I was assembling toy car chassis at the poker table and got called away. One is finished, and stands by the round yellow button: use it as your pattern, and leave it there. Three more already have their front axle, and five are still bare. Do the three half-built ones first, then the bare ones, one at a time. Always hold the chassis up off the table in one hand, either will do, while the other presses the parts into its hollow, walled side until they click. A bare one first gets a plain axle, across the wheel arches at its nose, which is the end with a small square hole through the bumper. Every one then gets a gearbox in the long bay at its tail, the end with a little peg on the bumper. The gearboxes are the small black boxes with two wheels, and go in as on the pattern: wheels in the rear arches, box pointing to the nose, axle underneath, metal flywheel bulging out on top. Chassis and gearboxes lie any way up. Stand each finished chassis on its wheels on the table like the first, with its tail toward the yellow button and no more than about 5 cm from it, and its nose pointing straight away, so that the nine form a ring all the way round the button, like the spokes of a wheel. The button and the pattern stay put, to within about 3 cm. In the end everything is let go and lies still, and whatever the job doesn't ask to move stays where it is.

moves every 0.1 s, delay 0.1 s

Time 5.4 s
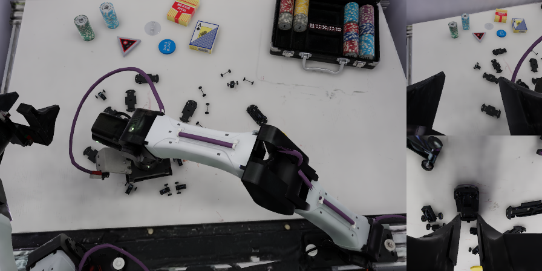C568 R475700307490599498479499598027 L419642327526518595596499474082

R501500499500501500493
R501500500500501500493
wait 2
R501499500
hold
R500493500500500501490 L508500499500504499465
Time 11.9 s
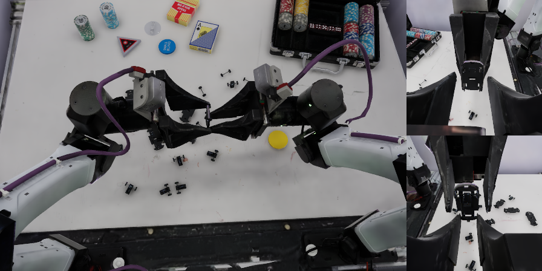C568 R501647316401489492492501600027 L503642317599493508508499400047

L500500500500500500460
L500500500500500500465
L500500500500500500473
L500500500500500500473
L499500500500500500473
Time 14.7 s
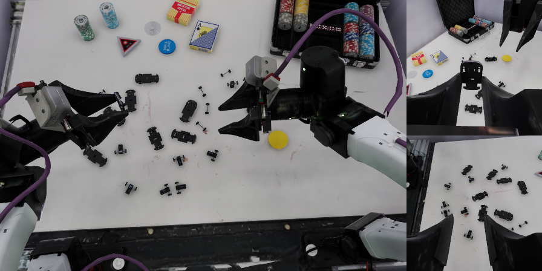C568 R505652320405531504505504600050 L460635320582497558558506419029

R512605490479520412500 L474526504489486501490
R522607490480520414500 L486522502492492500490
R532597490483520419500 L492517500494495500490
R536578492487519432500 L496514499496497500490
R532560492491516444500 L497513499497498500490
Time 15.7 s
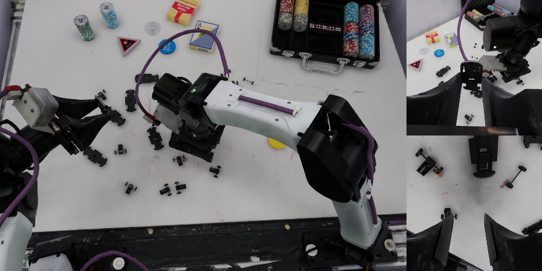C568 R504695318494600502537500593050 L454641321574504567567498426029

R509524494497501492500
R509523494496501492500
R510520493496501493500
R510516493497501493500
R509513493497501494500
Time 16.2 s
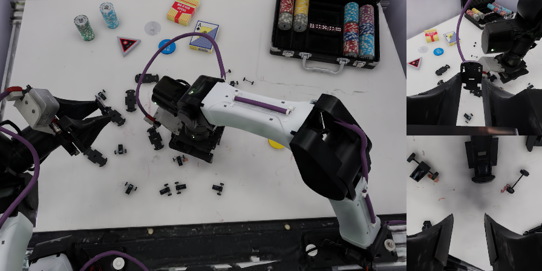C568 R504697318495600502537500593050 L453641321574504567567498426029

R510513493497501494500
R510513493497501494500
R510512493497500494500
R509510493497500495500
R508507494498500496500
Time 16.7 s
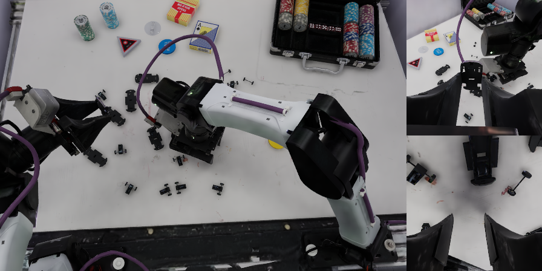C568 R505700318498600501538500592050 L453641321574504567567498426029

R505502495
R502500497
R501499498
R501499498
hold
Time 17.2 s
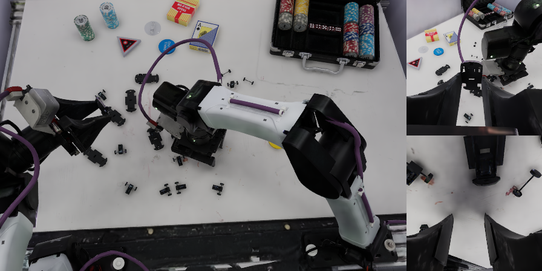C568 R506701317500600500538500592050 L453641321574504567567498426029

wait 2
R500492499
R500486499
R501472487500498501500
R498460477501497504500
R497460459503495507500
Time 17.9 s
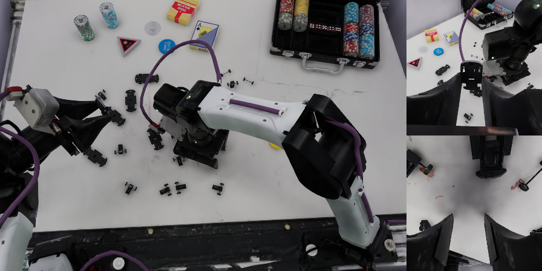C568 R508699314504600498537501593050 L453641321574504567567498426029

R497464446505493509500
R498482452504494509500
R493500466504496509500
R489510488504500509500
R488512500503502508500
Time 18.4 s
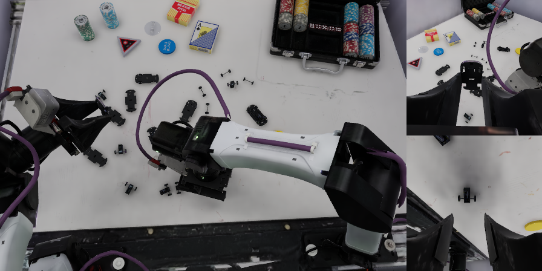C568 R512696294503600499528500596050 L453641321574504567567498426029

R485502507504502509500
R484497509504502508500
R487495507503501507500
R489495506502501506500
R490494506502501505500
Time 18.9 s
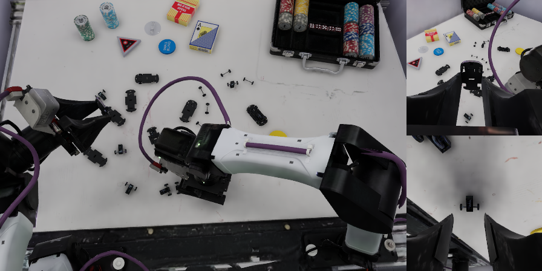C568 R510697294500600500529500596050 L453641321574504567567498426029

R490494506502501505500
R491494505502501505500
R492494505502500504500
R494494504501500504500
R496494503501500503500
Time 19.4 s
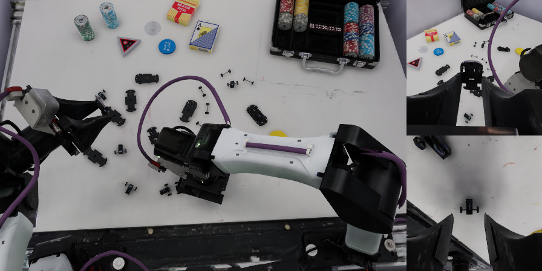C568 R509697295497600501530499596050 L453641321574504567567498426029

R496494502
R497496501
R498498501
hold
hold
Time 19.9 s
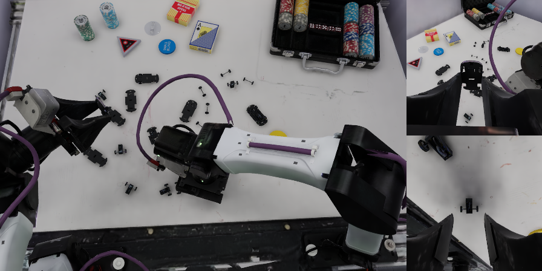C568 R508696295496600502530499596050 L453641321574504567567498426029

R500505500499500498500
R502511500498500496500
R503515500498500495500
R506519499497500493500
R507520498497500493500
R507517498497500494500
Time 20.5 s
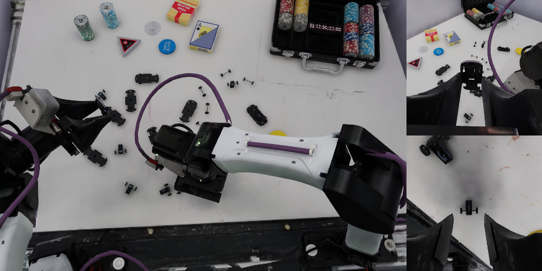C568 R507697296496600502530499596050 L453641321574504567567498426029

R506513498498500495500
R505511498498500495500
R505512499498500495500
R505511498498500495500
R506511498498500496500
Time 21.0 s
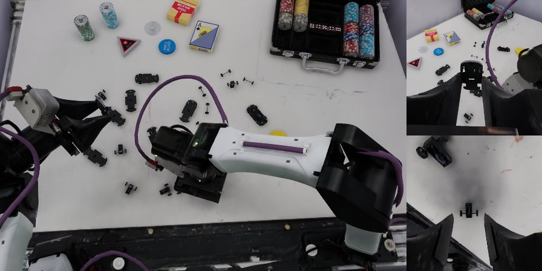C568 R507698296498600501530499596050 L453641321574504567567498426029

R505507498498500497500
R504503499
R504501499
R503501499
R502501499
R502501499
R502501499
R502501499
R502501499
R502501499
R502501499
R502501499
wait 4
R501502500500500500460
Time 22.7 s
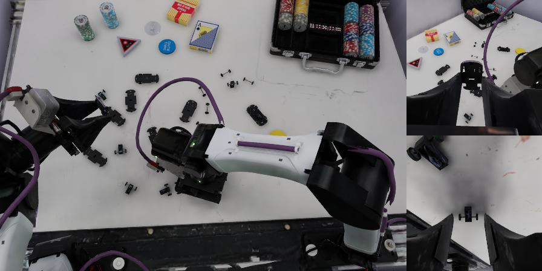C568 R508700295500600500530500596045 L453641321574504567567498426029

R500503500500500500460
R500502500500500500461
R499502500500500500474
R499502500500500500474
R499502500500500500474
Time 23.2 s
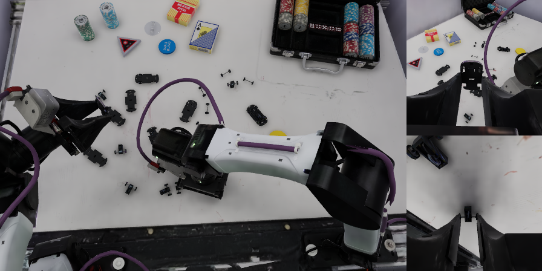C568 R509700295501600500530500596028 L453641321574504567567499426029

R497496501501500502490
R495490502502500504490
R496483502502500504490 L507499499501502499490
R496476503502500505490 L515499499501505498490
R497456507504498515490 L535499496502513496490
R498436513505496525490 L554498494503521494490
R499419521508493543490 L571497492504528491490
R498413526509490556490 L579495493505531490490
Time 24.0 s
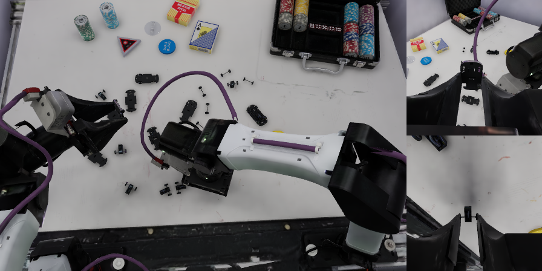C568 R511689298487599501528503596028 L467642319586499552552498414029

R495419528511487564490 L578490493507530489490
R488425529512484567490 L575483493509528488490
R482428528513482568490 L562474494512523488490
R479426526515480570490 L552467497514519488490
R477426522516479567490 L536468498513513489490
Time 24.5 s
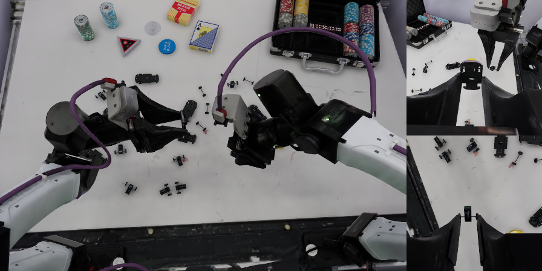C568 R517668310425566506520514597028 L495647317598491517516493402029

R478423518519479564490 L525473498510510492490
R479426512519481554490 L514479498507506494490
R483430507518483546490 L509483498505504496490
R486439504516485537490 L507487498503503497490
R490448503514488531490 L506490499502503499490
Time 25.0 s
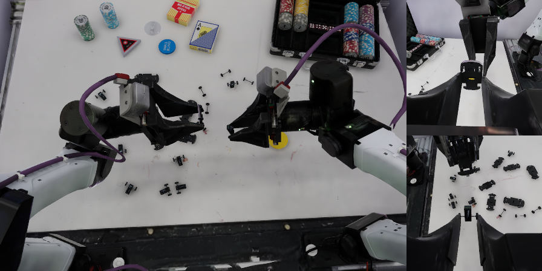C568 R512654317401514500502512599028 L500642317598483510511500401029

R492455501512491525490 L506492499501503499490
R493459499512493522490 L506493500
R491463497511494517490 L505495500
R490468496511496513490 L504498500
R488473495509497509490
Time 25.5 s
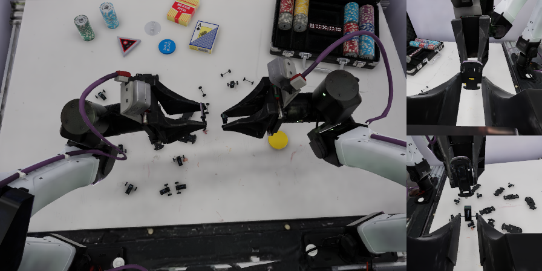C568 R509648319400493494494507600028 L501640317598482508508500400029

R486478495508498506490
R485483497506499505490
R486484500505501504490
R489484504505502504490
R492483505505503504490
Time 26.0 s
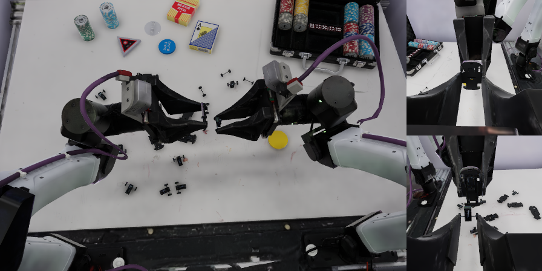C568 R506647315401492490490506599028 L501640317598482508508500400029

R494483506505503504490
R495483506505502504490
R495483505506502504490
R495483505506502504490
R496484504505501503490
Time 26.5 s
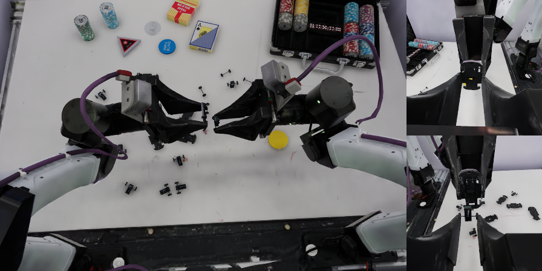C568 R505646316401491492491505600028 L501640317598482508508500400029

R498487503505501503490
R499491502503501502490
R500495500
R500497499
R501497499
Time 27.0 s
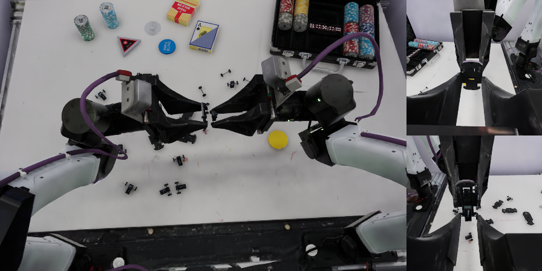C568 R504643317401489493493502600028 L501640317598482508508500400029

R501498499
R501498499
R501498499
R501498499
hold
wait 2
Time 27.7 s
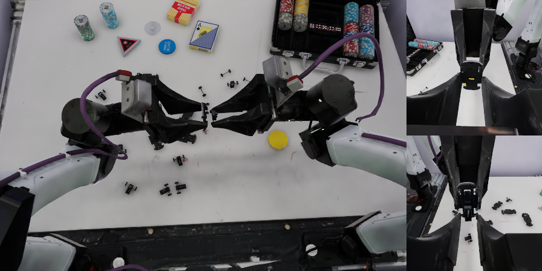C568 R504642317401488493493500600028 L501640317598482508508500400029

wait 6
R500503500501500500490
R500505500
R500505500
R501505500
R500505500
R500506500
R500506499
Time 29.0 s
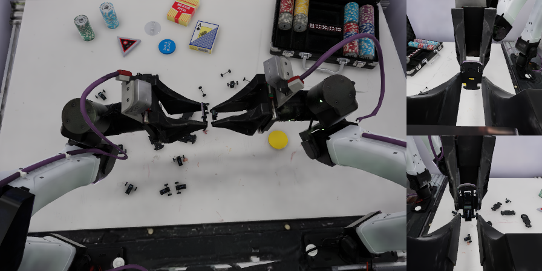C568 R504642317401488493493499600028 L501640317598482508508500400029

R500506500
R500506500
R500507500
R500507500
R500506499
R501505499
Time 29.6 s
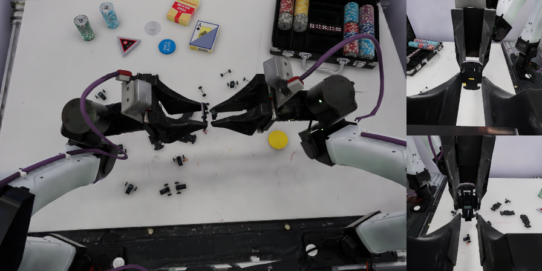C568 R504643317401488493493499600028 L501640317598482508508500400029

R501503498
R501502499
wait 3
R498500500
R496501500
R494501500
R492501501
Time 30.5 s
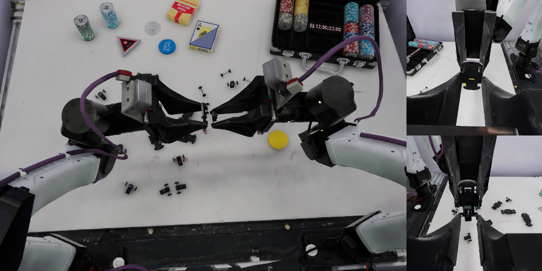C568 R504644317401488492492499600028 L501640317598482508508500400029

R489501500
R487500502
R487499503
R486499502
R489498501
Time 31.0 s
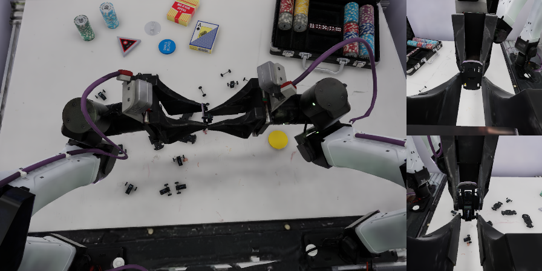C568 R501645317401488493493498600028 L502641317598483507507499400029

R491497502 L499498500
R491497501 L499497500
R491497501 L499497500
R491497501 L499497500
R491497501 L499497500
R492497501 L500498499
R494498500 L500498499
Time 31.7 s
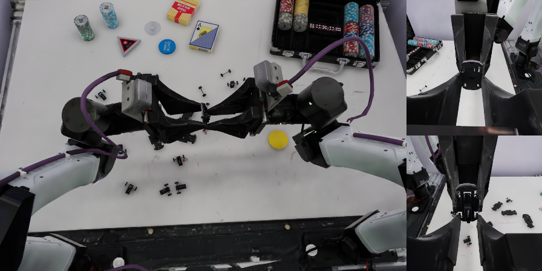C568 R500645317401489493493500600028 L501641317598483508508499400029

R496498500 L500498499
R496498500 L501498499
R496498500 L501498499
R496498500 L501498499501500500514
R497498500 L501498499501500500510
R497498500 L501498499501500500510
R499496502
